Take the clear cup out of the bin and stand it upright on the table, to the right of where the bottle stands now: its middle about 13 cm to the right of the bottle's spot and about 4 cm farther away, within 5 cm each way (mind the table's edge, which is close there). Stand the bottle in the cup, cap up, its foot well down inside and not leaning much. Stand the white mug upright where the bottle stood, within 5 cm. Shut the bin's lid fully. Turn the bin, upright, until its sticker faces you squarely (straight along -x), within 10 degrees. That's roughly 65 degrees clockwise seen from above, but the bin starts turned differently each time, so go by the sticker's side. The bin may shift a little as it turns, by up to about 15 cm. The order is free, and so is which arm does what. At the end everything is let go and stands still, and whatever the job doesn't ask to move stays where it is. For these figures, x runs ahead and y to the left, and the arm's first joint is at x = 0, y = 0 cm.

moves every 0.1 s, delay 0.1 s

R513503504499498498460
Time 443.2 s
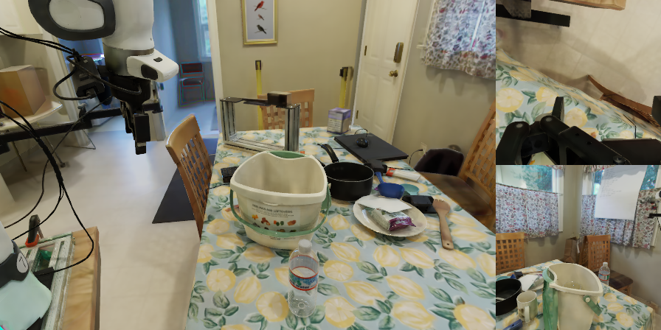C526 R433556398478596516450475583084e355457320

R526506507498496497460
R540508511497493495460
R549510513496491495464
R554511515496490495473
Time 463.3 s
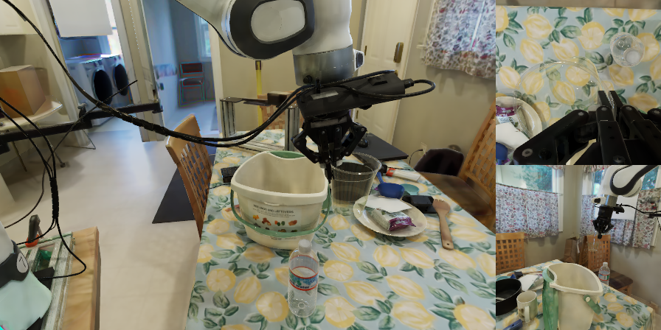C526 R537563362515599502402516489002e416460344

R512516475500483498497
R514523475500486498497
R515529475500488498497
R515530477500489498497
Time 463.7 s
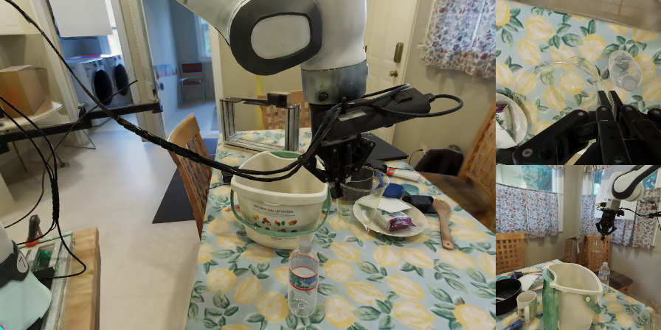C526 R539568354515599505405516473002e418461342

R515536478500493499497
R514541481501496499497
R514546482
R513536488
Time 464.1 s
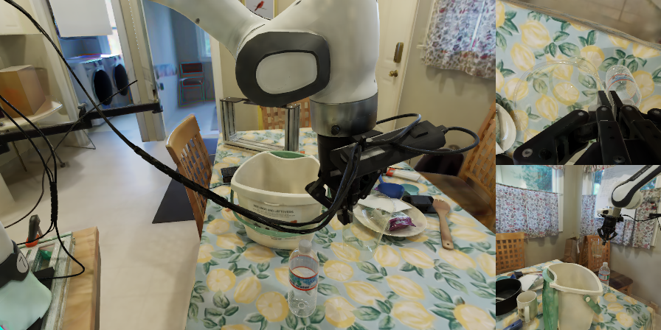C526 R540579347514599506406515468002e423464341

R512538491
R511540495
R511545496
R510536497
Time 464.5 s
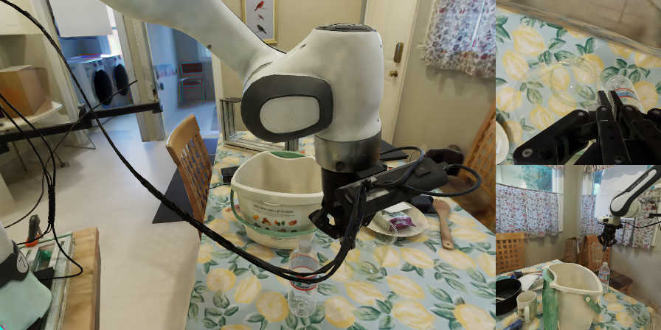C526 R541590344514599506406515468002e429467340

R510539498
R510541499
R510547500
R509538500
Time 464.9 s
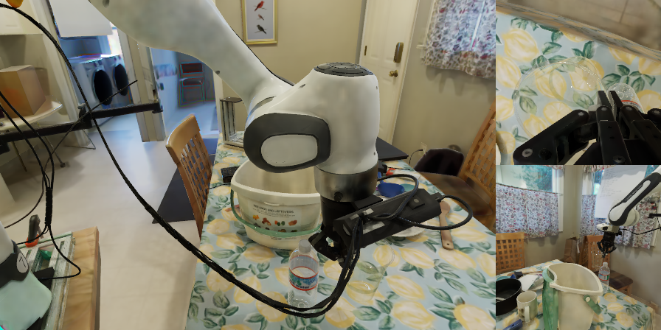C526 R541601344514599506406515468002e434472340

R509541500
R510540500
R511539501
R511537500
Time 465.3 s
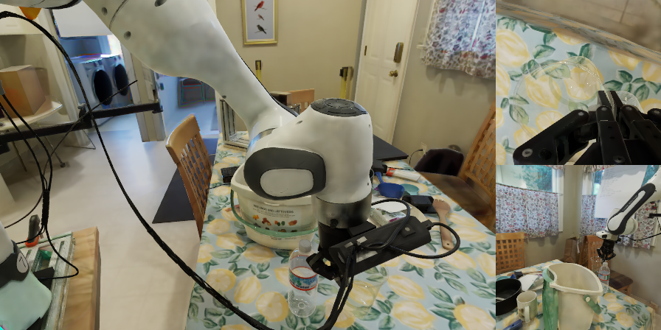C526 R540612344514599506406515468002e439477341

R512527500
R513523500
R514519501
R514518501
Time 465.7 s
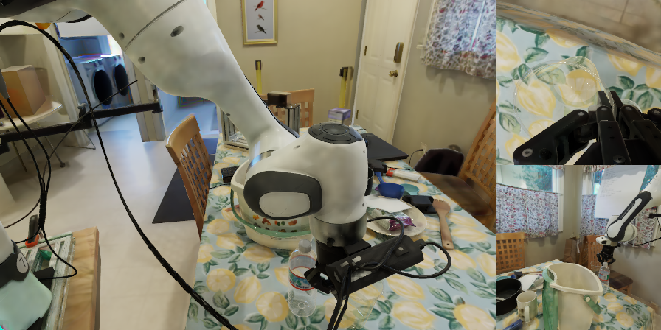C526 R540619344514599506406515468002e443480341

R513517501
R512516500
R512516500
R512515500
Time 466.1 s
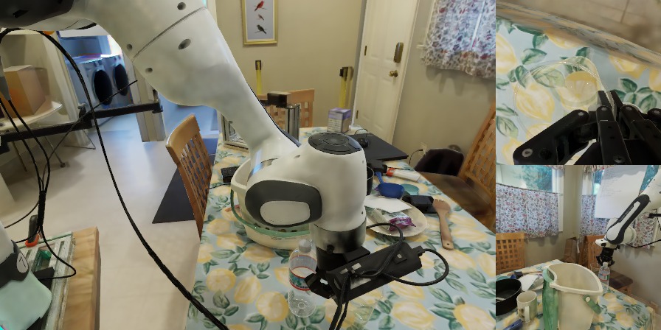C526 R540623344514599506406515468002e444482340

R512515500
R512513500
R512510500
R512507500
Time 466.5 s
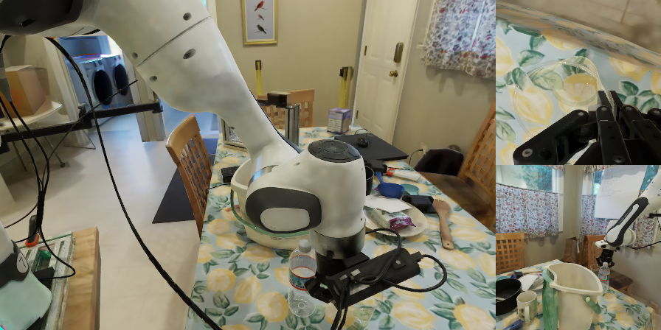C526 R540625344514599506406515468002e446484340

R512506501
R512505501
R510505501
R506504500
